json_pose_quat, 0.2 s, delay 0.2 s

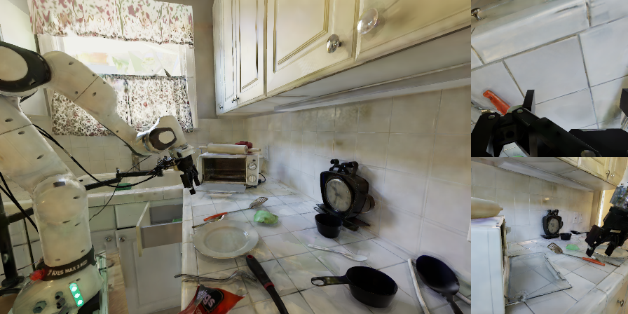R 445 70 89, 29 -9 -95, 59 80 10, 88. Camera 130 -728 368, 55 82 -15, 83 -56 -2
{"arm": {"position": [0.445, 0.070, 0.089], "rotation": [0.155, 0.316, 0.936, 0.002], "gripper": 0.088}}

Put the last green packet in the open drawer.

{"arm": {"position": [0.490, 0.015, 0.090], "rotation": [0.142, 0.355, 0.924, 0.006]}}
